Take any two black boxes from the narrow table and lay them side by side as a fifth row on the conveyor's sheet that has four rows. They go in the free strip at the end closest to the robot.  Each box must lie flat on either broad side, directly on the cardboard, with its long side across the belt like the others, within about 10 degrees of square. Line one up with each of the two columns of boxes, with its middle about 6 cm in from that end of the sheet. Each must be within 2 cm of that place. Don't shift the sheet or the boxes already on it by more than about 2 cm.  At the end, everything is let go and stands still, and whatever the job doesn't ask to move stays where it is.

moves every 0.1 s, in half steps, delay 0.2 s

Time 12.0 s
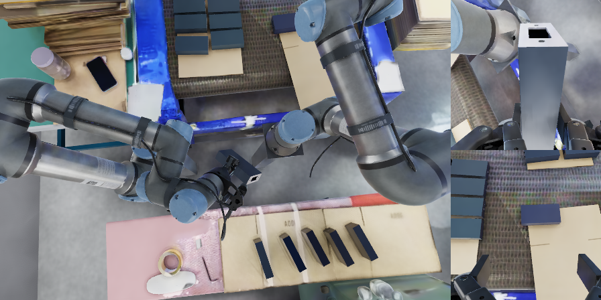C580 R570659407495588547599499511087 L508702281541581542466556425035

L484430612516484480490
L482430613516484480490
L484430612516486482490
L484438596515488484490
L487448581514490489490
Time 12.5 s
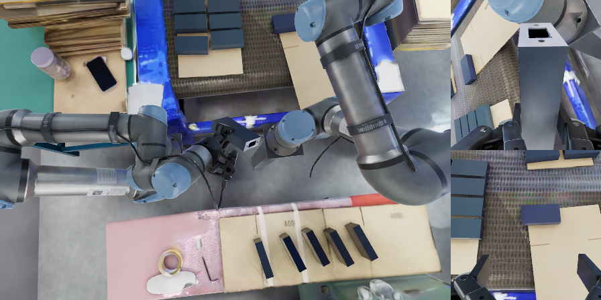C580 R570659407495588547599499511087 L505688303546569555483568429035

L492472545508494492490
L497488521503496497490
hold
hold
hold
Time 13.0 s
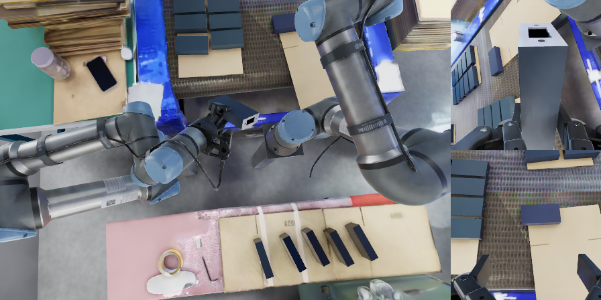C580 R570659407495588547599499511087 L504682314547564561490573432035

hold
L501498504
L509502512502498500490
L518506527504496501490
L528516543505492503490
L532524561506488507490
L535534576506486507490
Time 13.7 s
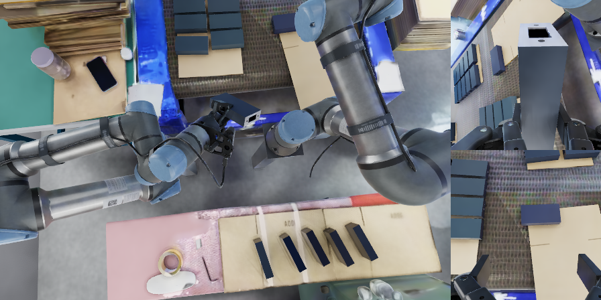C580 R570659407495588547599499511087 L507682319544563564491574434035

L534542591506484509490
L531550604506482509490
L524558616507480511490
L511566625507478513490
L498574631507476515490
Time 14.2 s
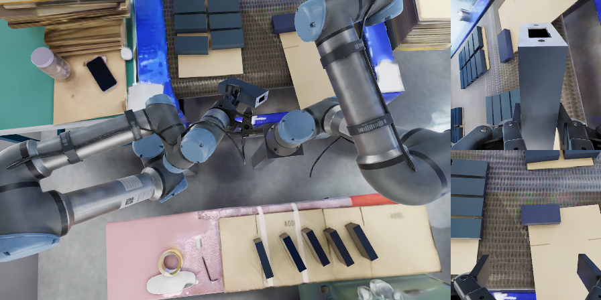C580 R570659407495588547599499511087 L514691338533562572495577436035

L482582633505476515490
L466590633505476515490
L449594628503476516490
L434596619503476516490
L418596610503476516490
